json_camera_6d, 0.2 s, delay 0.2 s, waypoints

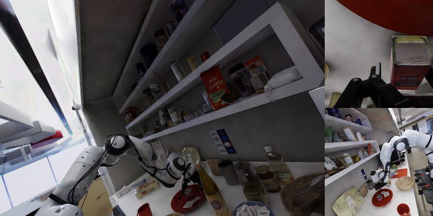R 323 523 829, 79 55 -28, 35 -3 94, 66. Camera 557, -43 -90 10
{"arm": {"position": [0.323, 0.523, 0.829], "rotation": [-0.510, 0.833, 0.213, 0.347, -0.027, 0.938], "gripper": 0.066}}

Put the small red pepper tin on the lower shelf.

{"arm": {"position": [0.321, 0.531, 0.833], "rotation": [-0.355, 0.920, 0.167, 0.325, -0.046, 0.945], "gripper": 0.066}}
